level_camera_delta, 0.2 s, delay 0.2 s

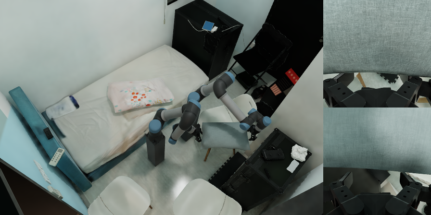R 832 2034 1029, -24 97 1, 1 -1 100, 85. L 422 2147 1060, 75 63 -19, -14 -14 -98, 85. Camera 2775, 1 83 55, 100 -1 0

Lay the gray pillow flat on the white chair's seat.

R493451621488461496500 L517459475488461495500
